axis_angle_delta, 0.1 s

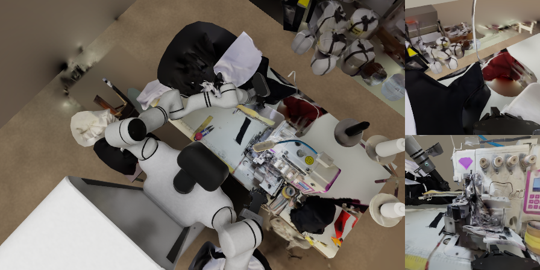R 217 -246 39, 91 23 -34, 25 -97 1, 0. L 517 8 99, 52 -29 -80, -50 -87 0, 0. Camera 3 -71 1375, 16 14 -98, 66 -75 0

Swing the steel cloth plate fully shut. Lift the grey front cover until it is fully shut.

right position: 0.9 -0.1 1.8; rotation: -0.83 0.53 -0.14 0.3
left position: -4.6 1.1 -0.7; rotation: -0.17 -0.10 -0.98 4.6
